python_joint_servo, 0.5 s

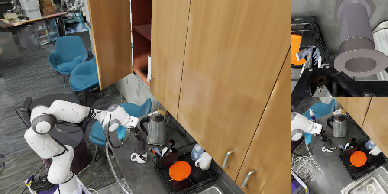R joints -46 -21 29 -146 4 158 10, 515 -178 245, 43 -29 -85, 50 86 -4, 83. Camera -252 -939 1341, 60 56 -57, 68 -73 0
arm.servo_j([-0.810, -0.372, 0.511, -2.543, 0.068, 2.759, 0.179])
arm.gripper.move(0.083)

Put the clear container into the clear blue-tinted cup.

arm.servo_j([-0.849, -0.340, 0.548, -2.573, 0.030, 2.827, 0.217])
arm.gripper.move(0.043)
